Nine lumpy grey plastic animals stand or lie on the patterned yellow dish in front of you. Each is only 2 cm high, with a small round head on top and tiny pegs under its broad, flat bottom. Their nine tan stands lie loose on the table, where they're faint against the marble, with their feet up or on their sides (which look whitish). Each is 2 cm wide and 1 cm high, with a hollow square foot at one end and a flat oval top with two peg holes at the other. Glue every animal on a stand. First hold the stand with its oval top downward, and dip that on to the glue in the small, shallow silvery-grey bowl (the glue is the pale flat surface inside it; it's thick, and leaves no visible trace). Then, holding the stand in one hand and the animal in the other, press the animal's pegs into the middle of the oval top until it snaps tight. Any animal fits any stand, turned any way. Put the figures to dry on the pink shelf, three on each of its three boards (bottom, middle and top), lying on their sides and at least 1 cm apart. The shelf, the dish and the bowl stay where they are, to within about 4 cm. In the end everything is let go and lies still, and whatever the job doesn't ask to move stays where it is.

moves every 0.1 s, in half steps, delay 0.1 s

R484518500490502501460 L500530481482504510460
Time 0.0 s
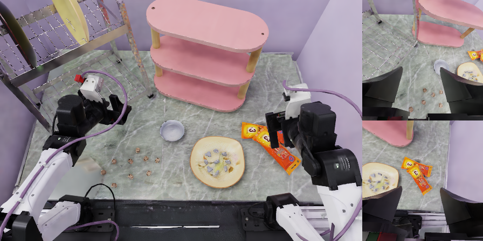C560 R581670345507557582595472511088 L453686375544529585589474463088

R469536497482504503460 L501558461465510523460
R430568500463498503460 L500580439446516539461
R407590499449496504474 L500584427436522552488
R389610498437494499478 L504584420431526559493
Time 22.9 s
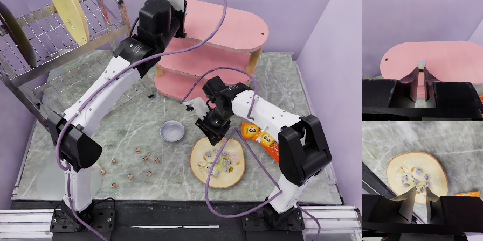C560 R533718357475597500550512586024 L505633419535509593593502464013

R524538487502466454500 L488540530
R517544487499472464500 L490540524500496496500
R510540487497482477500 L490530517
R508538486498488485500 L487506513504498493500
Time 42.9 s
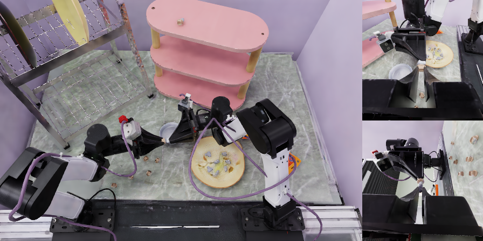C560 R494703351403500475501600498008 L489700349597501525525498403013

R482494499 L501494503
R488494500 L501494503
R488494500 L500494504
R489494498 L500494504
R489494498 L500494504
R489494498 L501494503
R489494498 L501494503
R489494498 L501494503
R491494499 L501494503
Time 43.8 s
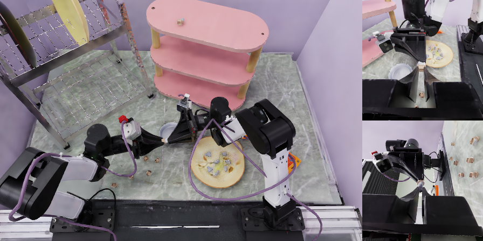C560 R493703351403500476501600498008 L489701349597501525525498403013

R492494498 L501496503
R492496498 L501496503
R492496498 L501496503
R492496498 L501496503
R493496496 L502496501
R493496496 L502496501
R493496496 L502496501
R493496496 L502496501
R493496496 L502496501
R493496496 L502496501
R493496496502498501524 L502496501
R493496496502498501524 L502496501
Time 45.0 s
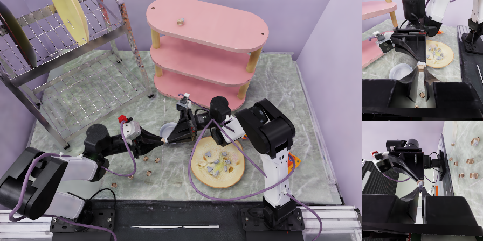C560 R493703351403500476500600498010 L489700349597501525525498403013

R494496499502498501520 L502496501
R508500514
R514500523500508500500 L502502497
R514502520500506500500 L502502497
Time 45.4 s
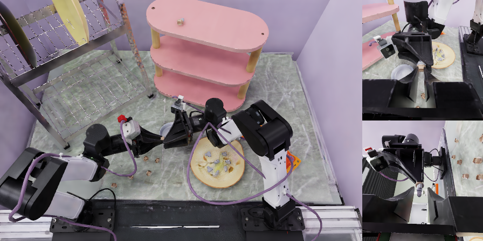C560 R490702347404500471500600499031 L489699350596500527527499404013

R511502516 L502502497
R531504514 L502502497
R554504512503498499500 L502502497
R562514514514500499500 L487508499492498505500
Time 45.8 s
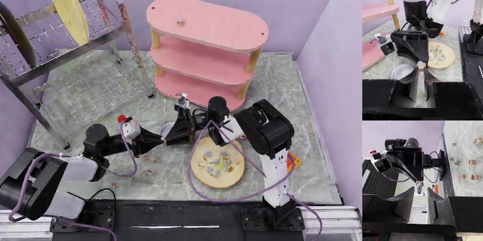C560 R492702351403500475500600499031 L489699350596500527527499404013

R562524510524502498500 L471514498484494507500
R549532497537504497500 L468494525482476510500
R538530491548504494500 L472476551478460513500
R530528490560506490500 L489444580479448515500
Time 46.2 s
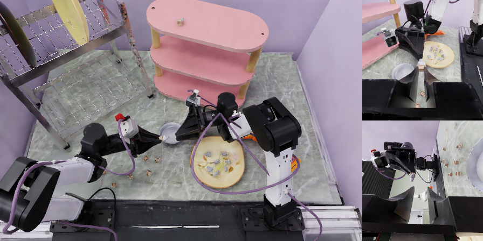C560 R500707356402504481502600508031 L487697350595501530530498405013

R526534495568508485500 L499424602476438516500
R526544492572506474500 L509418608471434520500
R527554491574502463500 L509422613468428522500
R533554488576494452510 L509422616467422524500
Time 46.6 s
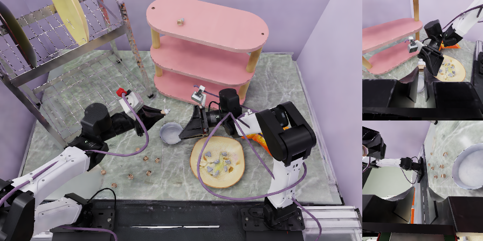C560 R504710358402516488510592538031 L490675363586502551551499414013

R536546487578486445510 L510424618468420525500
R543538484576474436507 L513430620471420525500
R549532474571466429500 L515428622477420523500
R552526464561456423500 L519426622484426518500
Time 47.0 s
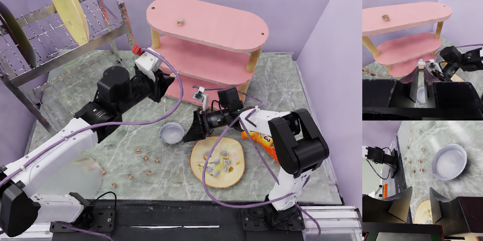C560 R509716360410543497530568567041 L498651379566509574575498433013

R560524459552452419500 L524422622492430514500
R569516460544448417500 L532442620498442508500
R573512460538448415500 L539456620498452503500
R575506461532444417500 L537496621496468502500
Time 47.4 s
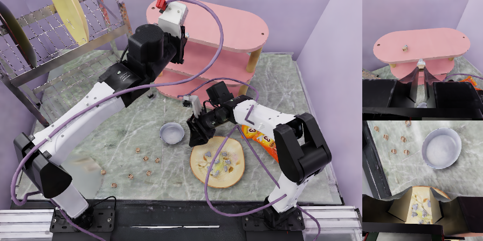C560 R515720358433574497534535587041 L506631397543508590590501456013

R576502464529442417500 L535524624493480503500
R570504470524438421500 L523550608492488505500
R567512475522434422500 L516558596492492505500
R557524476518434429500 L501562571493492503500
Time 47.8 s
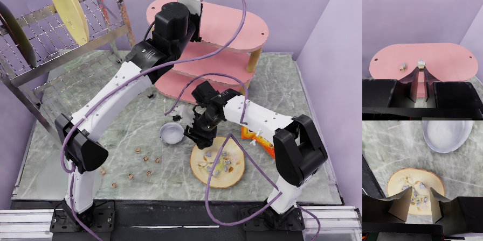C560 R522719355465594498518509598041 L515629412536507593593501464013

R547528477513436436500 L498554550496494500500
R534532479510450452500 L496550530497496501500
R520534482507462465500 L495550523
R514532485504476479500 L492546521498498499500
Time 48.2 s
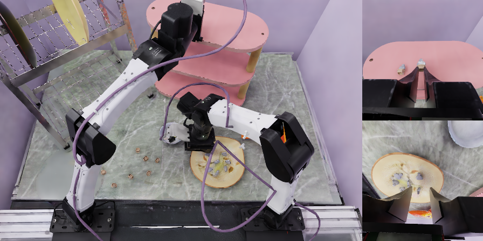C560 R527723353493600499492500600041 L516636418534510594594502466013

R513532482499484486500 L488530516
R511528481496490491500 L484498511504498493500
R510522480495492492500 L481490507503498495500
R507516481496492495500 L481490507
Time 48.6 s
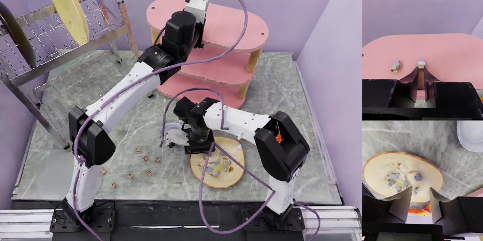C560 R527726354498600501486499599041 L517643419534512593594503466013

R506514478496494495500 L481490507
R507514476494494494500 L481490507
R507512476494494494500 L481490507
R506510478495494497500 L482490506
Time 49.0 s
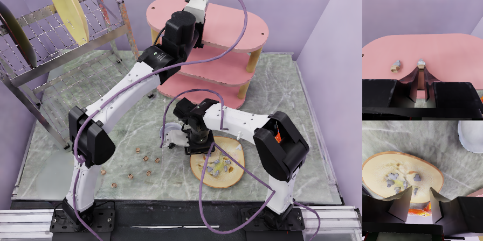C560 R528727354499600501485498599041 L516643420534512593594503466013

R505506484495496497500 L487490502
R503502490 L494490499
R499496497 L502492497
R498496499 L504494498
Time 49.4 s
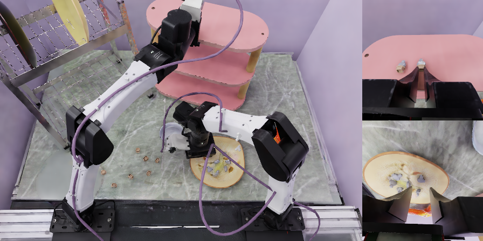C560 R528728352501600500483500599041 L514642420533512594594502467013

R497496501 L504498500
R499496502
hold
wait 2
R497496501
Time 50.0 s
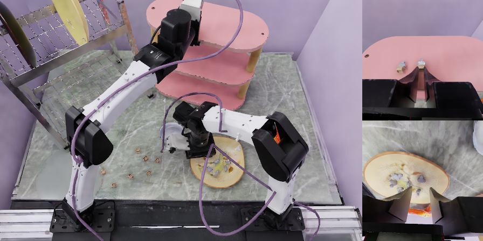C560 R528728351501600499483501598041 L514642420533511594594501467013

R496496502
R496496502
R496498502 L503502499500500500514
R495498504 L503502499500500500514
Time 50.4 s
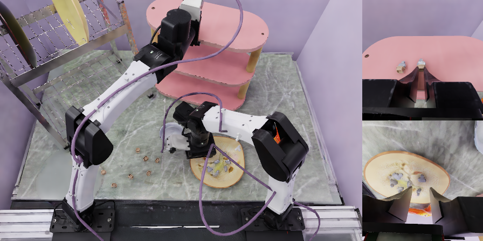C560 R529728351501600499483501598041 L514642420533511594594501467014

R496498502 L500502500500500500512
R496498502
hold
hold
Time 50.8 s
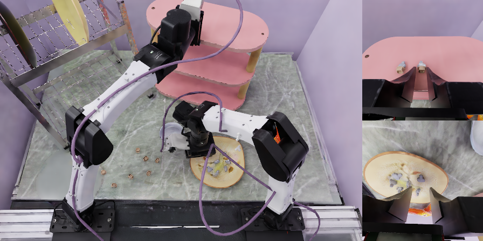C560 R528728352501600500483500598041 L514642420533511594594501467026

hold
L494490482
L489476465
L474466431
L460456401
L451488369492512514500
L445518359484522526500
